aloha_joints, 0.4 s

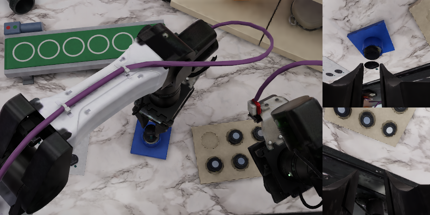R joints 32 63 49 -56 1 1, 172 -197 117, 28 17 -94, 51 -86 0, 43. L joints -43 126 107 -71 1 -12, 279 30 74, 0 -1 -100, -53 -85 1, 23. Camera 23 18 853, 35 0 -94, 3 -100 1
[-0.757, 2.191, 1.866, -1.238, 0.015, -0.212, 0.27, 0.550, 1.108, 0.857, -0.977, 0.013, 0.013, 0.50]

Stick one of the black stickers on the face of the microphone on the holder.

[-0.756, 2.186, 1.821, -1.201, 0.014, -0.217, 0.15, 0.550, 1.108, 0.857, -0.977, 0.013, 0.013, 0.51]
